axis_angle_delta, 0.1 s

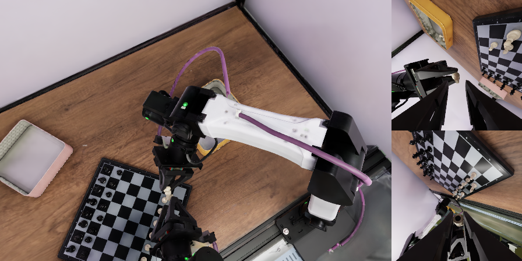R 252 -1 151, -37 61 -71, -36 -79 -49, 17. L 205 14 165, 82 -29 -49, -13 74 -66, 29. Camera 152 -9 750, 29 -19 -94, -52 -86 2

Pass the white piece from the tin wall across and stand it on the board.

right position: 0.0 0.0 0.0; rotation: -0.54 0.84 0.00 0.1; gripper: 1.1
left position: 1.1 -0.6 -0.3; rotation: -0.11 -0.87 0.49 0.8; gripper: 2.8
